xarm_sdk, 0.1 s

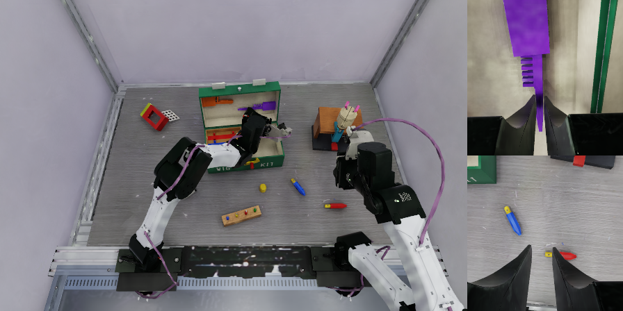R 208 -273 215, 76 7 -64, 10 -100 0, 22. L 508 -28 127, 94 -25 -23, -23 5 -97, 7. Camera -159 17 955, 50 2 -87, 0 -100 -2
right.set_servo_cartesian([208.0, -272.9, 215.4, -179.9, -49.9, 5.4])
right.set_gripper_position(215)
left.set_servo_cartesian([508.0, -28.1, 127.1, -103.4, -0.6, -104.7])
left.set_gripper_position(70)

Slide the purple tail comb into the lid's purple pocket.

right.set_servo_cartesian([207.9, -272.9, 215.5, -179.8, -49.9, 5.3])
right.set_gripper_position(210)
left.set_servo_cartesian([508.5, -49.3, 123.4, -101.4, -1.7, -105.1])
left.set_gripper_position(0)
